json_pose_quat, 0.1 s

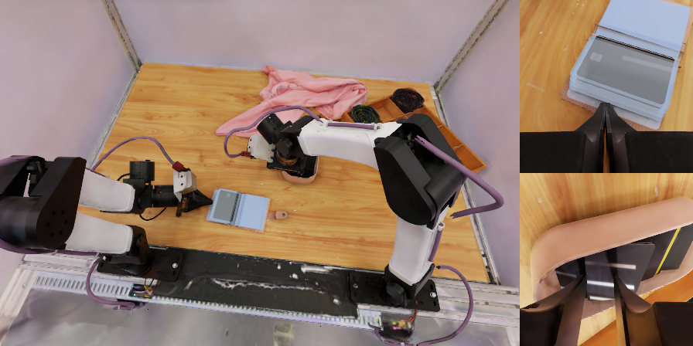R 320 -68 44, 41 -1 -91, 91 -7 41, 28. L 182 173 21, 28 -90 -33, -96 -29 -2, 0. Camera -116 -3 714, 50 5 -86, 11 -99 0
{"right": {"position": [0.320, -0.068, 0.044], "rotation": [0.146, 0.717, 0.665, 0.150], "gripper": 0.028}, "left": {"position": [0.182, 0.173, 0.021], "rotation": [0.338, 0.651, -0.492, 0.469], "gripper": 0.000}}

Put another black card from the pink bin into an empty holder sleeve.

{"right": {"position": [0.321, -0.070, 0.040], "rotation": [0.150, 0.726, 0.653, 0.156]}, "left": {"position": [0.177, 0.176, 0.013], "rotation": [0.336, 0.669, -0.485, 0.452]}}
